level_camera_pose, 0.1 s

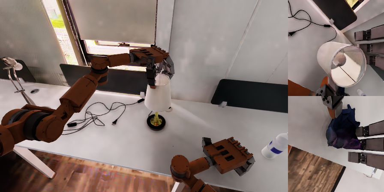R 401 732 332, 1 100 -1, -84 1 55, 48, tips -132 -49 135, -156 -112 127, -125 -135 129, -101 -159 117. L 60 414 595, -9 97 -23, 22 24 94, 80, tips -128 41 142, -187 154 121, -156 178 123, -114 187 116. Base. Camera 786, 0 66 75, 100 0 0
R600683333501600499416501555048t500500500i500500500m500500500r500500500 L515604399491597477522524594080t500500500i500500500m500500500r500500500 B500500500

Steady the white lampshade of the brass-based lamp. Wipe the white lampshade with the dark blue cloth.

R600681333501600499416501554047m501501500r501501500 L515604399491597478522524594079i499501500
